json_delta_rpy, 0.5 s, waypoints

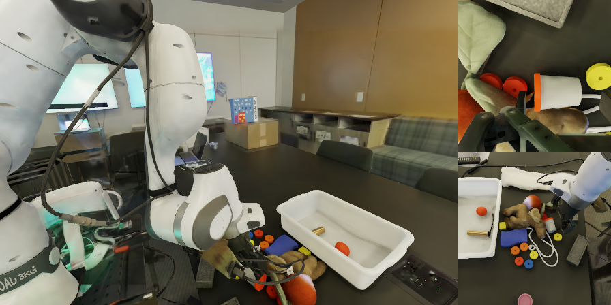R 472 -67 61, 24 -4 -97, -35 93 -12, 76. Camera 277 -432 553, 38 88 -30, 91 -41 -5

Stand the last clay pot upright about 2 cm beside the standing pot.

{"arm": {"position": {"x": 14.8, "y": 1.9, "z": -31.1}, "rotation": {"roll": -0.3, "pitch": -0.6, "yaw": 0.9}, "grip": 0.89}}
